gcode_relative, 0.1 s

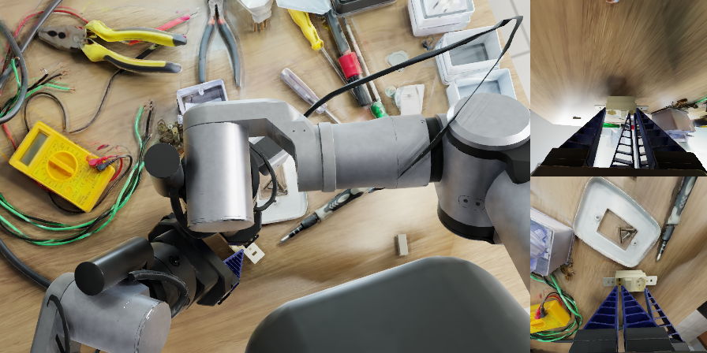R 296 40 42, 0 0 -100, -90 -43 0, 8. L 270 46 34, 22 -45 -87, 90 43 0, 56. Camera 143 29 1119, 17 -6 -98, -32 -95 0

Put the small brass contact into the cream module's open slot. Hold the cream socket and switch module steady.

T1 G91 G1 X0.0 Y0.0 Z0.0 A0.0 B0.0 C0.0 S17.7
T2 G91 G1 X0.0 Y0.0 Z0.0 A0.0 B0.0 C0.0 S15.5
